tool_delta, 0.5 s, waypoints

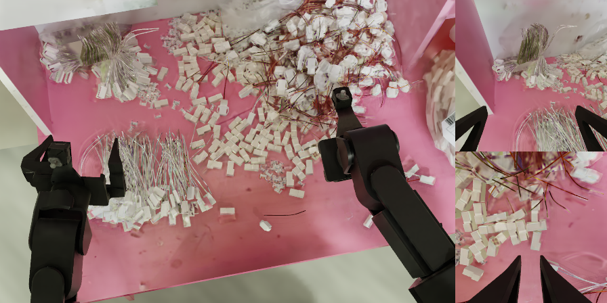R 191 1017 333, -5 98 20, 98 1 21, 21. L -223 935 333, 5 34 94, 100 0 -5, 99. Camera 1053, 0 95 33, 100 0 0

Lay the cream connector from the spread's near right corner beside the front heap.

R500509512498501510501 L498501500
